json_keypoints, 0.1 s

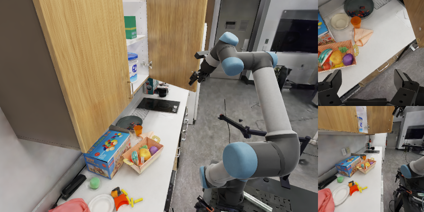R 289 -202 829, 44 -30 -85, -60 -80 -3, 70. Camera 282 697 1168, 21 -84 -49, -97 -24 0
{"arm": {"points": [236.2, -166.4, 930.6, 316.4, -166.1, 830.5, 262.0, -238.2, 827.6]}}

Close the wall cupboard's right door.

{"arm": {"points": [224.5, -207.6, 929.3, 309.2, -197.1, 833.6, 264.1, -275.2, 827.8]}}
